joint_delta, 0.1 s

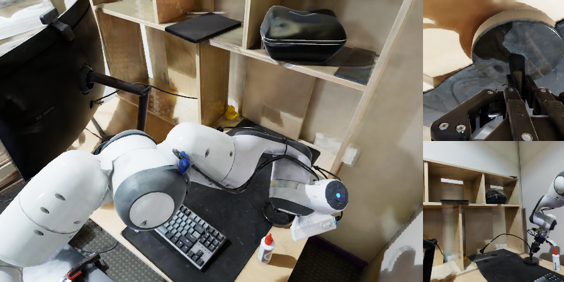R joints -23 53 -14 -79 54 123 -116, 674 -318 67, 35 40 -85, -75 66 -1, 16. Camera 66 -426 886, 61 41 -68, 55 -83 0

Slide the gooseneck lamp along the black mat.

R501497501495498496493484
